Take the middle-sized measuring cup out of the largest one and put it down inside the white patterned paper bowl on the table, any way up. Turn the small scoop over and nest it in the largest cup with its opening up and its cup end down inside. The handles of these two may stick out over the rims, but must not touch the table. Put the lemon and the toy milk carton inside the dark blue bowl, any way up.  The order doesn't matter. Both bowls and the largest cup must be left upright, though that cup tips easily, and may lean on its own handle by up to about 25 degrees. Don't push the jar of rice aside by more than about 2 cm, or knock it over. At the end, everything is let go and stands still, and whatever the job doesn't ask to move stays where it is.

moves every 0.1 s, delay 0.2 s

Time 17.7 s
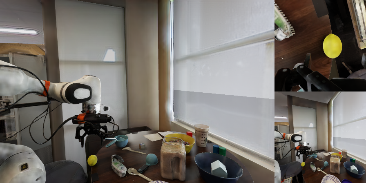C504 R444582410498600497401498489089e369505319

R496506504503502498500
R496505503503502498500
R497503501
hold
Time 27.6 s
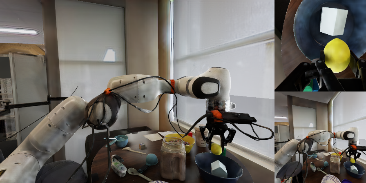C504 R586576392500600500404500529045e469527373

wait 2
R499506499
R499512499
R499527499
R500540500
R500546500
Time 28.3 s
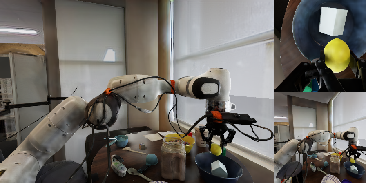C504 R586578392499600500404499529045e469527373

R497545500
R496537500
R495529500
R495519500
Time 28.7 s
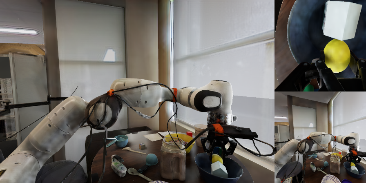C504 R587590392499600501405499530045e469527373

R495512500
R496504501
R496500501
R496500501499499499518
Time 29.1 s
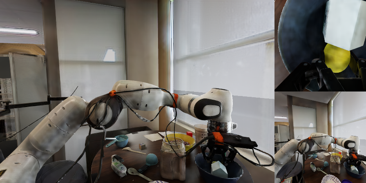C504 R587598392499600501405498530045e469527373

R496500500499499499518
R496500500499499499518
R496500500499499499517
R496500500499499499509
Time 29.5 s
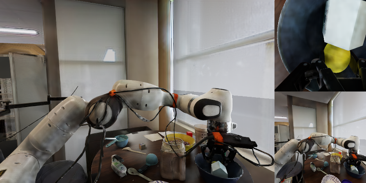C504 R587598392499600501405498530050e469526373

R497500499
R498500497
R499501496
R501501496
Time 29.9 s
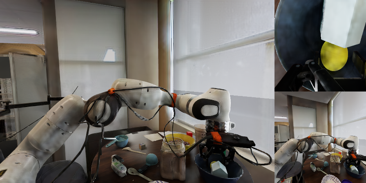C504 R586598393499600501404499529063e468525374

R501501496
R502500498
hold
hold
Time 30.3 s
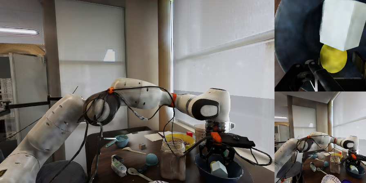C504 R585598392499600501404499529063e467524374

hold
hold
hold
hold
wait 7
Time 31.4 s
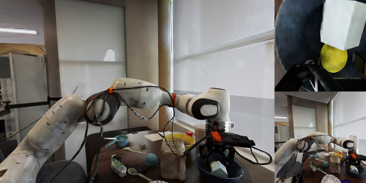C504 R586598392500600500404500529063e467524374

hold
R500491500
R500481500
R495463504500502500500
R490449507500503501500
R475449520500507501500
R461454531500510501500
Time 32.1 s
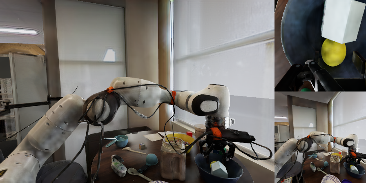C504 R586592392500600500404500528063e467524374

R443469545500513501505
R427483552499516502505
R415493553500517502506
R409498551500518501500
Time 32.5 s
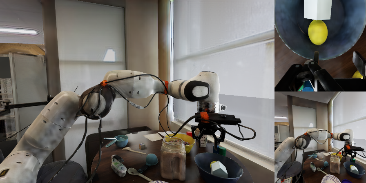C504 R579579403501600500407501537066e461518376

R404499545501519501505
R401499540501519501500
R399499535502519500506
R399499533502519500500
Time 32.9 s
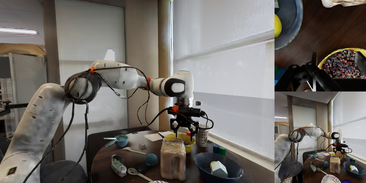C504 R558577421500600498415501552072e445505379

R397499530502518500505
R396499528501518499500
R396499525501518499505
R396499523501518498500
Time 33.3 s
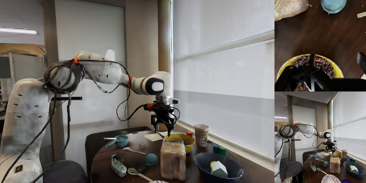C504 R532576434499600499426500567077e429496374

R397499522501519498505
R399499520501519498500
R402499519501518498505
R405499518501518498500
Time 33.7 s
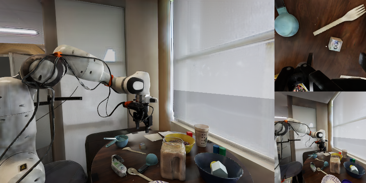C504 R503575445498600499439500579083e416491367

R417500515501516498500
R428501512502515498500
R447502507502512498500
R462503503502509499500
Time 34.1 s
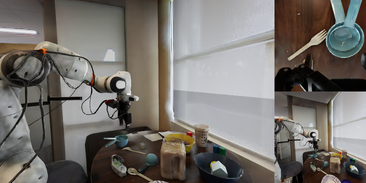C504 R477574453499600498452501588087e406489360

R476503499502506500500
R486503497502504501500
R490503497502503501500
R491503497502503501500
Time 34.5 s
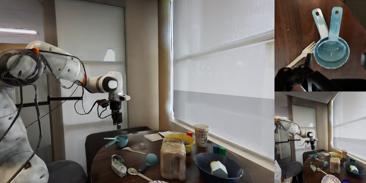C504 R467573455501600498458502591087e402489357

R491503497502503501500
R491503497502503501500
R491502498
R493500498
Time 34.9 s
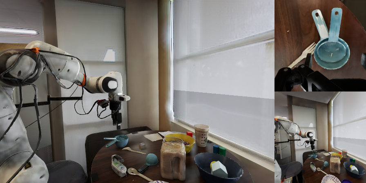C504 R467574455500600498459502591087e401489357

R496499499
hold
hold
hold
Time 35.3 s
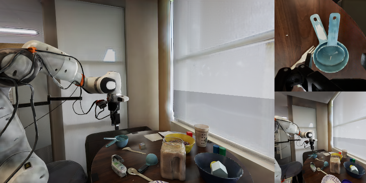C504 R465574455500600500461500592087e400489355

R502501500
hold
hold
hold
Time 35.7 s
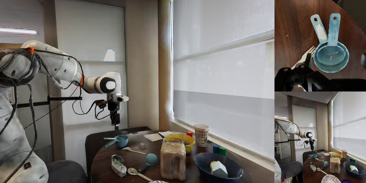C504 R465574454500600500461500592087e400489355

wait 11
R496503499500499500492
R491508497500499500492
R480519494500499500472
R471528489500499500478
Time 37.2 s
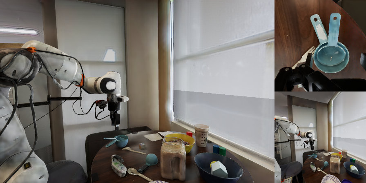C504 R465574454500600500461500592085e400489355

R472532487501500499471
R475532486501500499481
R483526488501501499489
R488521491
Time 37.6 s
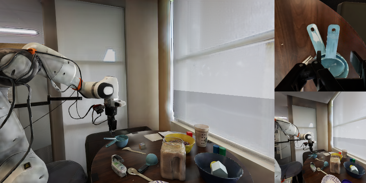C504 R459583454499600499459501591051e399489355

R492513494
R493508495
R493504496
R493502497
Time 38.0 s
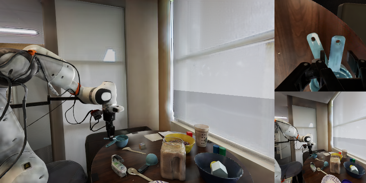C504 R457589452499600499459500591044e398489354

R494500497
R494499497
R494499497501502499460
R494499497501502499460
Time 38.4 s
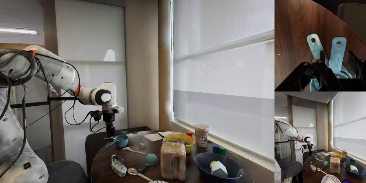C504 R457590452499600499459500591044e398489354

R494499497501501499460
R495499497501501499469
R497499498500501499478
R499499498500500500478
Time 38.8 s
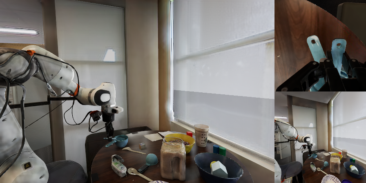C504 R456590452500600500460500592022e397489353

R501499499500500500478
R502500500
R502500500
R502500500
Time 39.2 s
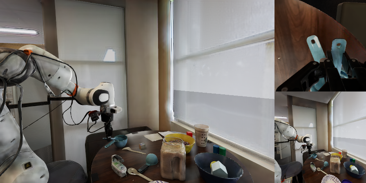C504 R455590451500600500460500592022e396489352

hold
R501496501
R501492501
R501489501
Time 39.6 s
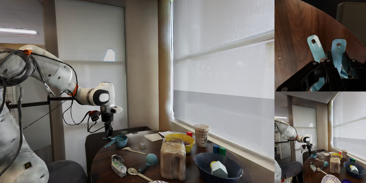C504 R455590451500600500461500592022e396489351

R501486501
R501488500
R500491499
R500493498
R499495498
